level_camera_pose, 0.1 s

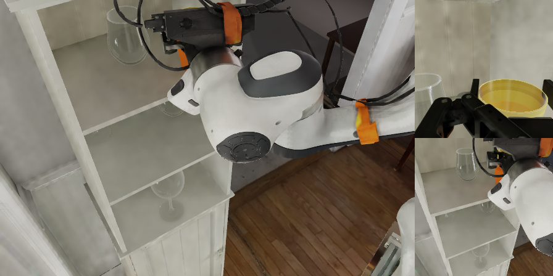R -27 360 644, -22 -1 97, 97 2 22, 75. Camera 981, 0 74 67, 100 0 0
R493590411478499597597502522075

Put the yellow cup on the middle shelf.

R495582411474500597597500526034
